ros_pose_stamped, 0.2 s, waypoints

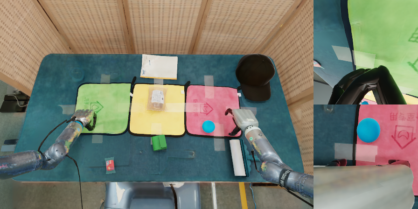R 442 -353 83, -6 37 -93, 100 3 -5, 86, tips -17 83 130, -25 153 137, -35 86 99, -46 84 79, -64 80 72. L 440 286 25, -20 -51 -84, 97 1 -24, 0, tips 21 99 98, 48 111 123, 46 83 83, 56 81 65, 70 83 52. Camera 219 -15 846, 38 0 -92, 2 -100 1
right_pose: {position: {x: 0.4423, y: -0.3534, z: 0.0832}, orientation: {x: -0.688, y: -0.700, z: -0.114, w: 0.155}}
right_gripper: {position: 0.0862}
right_thumb: {thumb_x: -0.0169, thumb_y: 0.0827, thumb_z: 0.1299}
right_index: {index_x: -0.0249, index_y: 0.1535, index_z: 0.1370}
right_middle: {middle_x: -0.0348, middle_y: 0.0858, middle_z: 0.0986}
right_ring: {ring_x: -0.0465, ring_y: 0.0838, ring_z: 0.0793}
right_little: {little_x: -0.0638, little_y: 0.0798, little_z: 0.0725}
left_pose: {position: {x: 0.4405, y: 0.2857, z: 0.0247}, orientation: {x: 0.650, y: 0.705, z: -0.266, w: 0.103}}
left_gripper: {position: 0.0000}
left_thumb: {thumb_x: 0.0214, thumb_y: 0.0985, thumb_z: 0.0982}
left_index: {index_x: 0.0479, index_y: 0.1106, index_z: 0.1235}
left_middle: {middle_x: 0.0465, middle_y: 0.0830, middle_z: 0.0830}
left_ring: {ring_x: 0.0565, ring_y: 0.0809, ring_z: 0.0652}
left_little: {little_x: 0.0701, little_y: 0.0834, little_z: 0.0523}

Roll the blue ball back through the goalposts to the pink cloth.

right_pose: {position: {x: 0.4434, y: -0.3565, z: 0.0762}, orientation: {x: -0.687, y: -0.701, z: -0.124, w: 0.146}}
right_gripper: {position: 0.0953}
left_pose: {position: {x: 0.4406, y: 0.2857, z: 0.0247}, orientation: {x: 0.650, y: 0.705, z: -0.266, w: 0.103}}
left_thumb: {thumb_x: 0.0216, thumb_y: 0.0985, thumb_z: 0.0985}
left_index: {index_x: 0.0479, index_y: 0.1103, index_z: 0.1233}
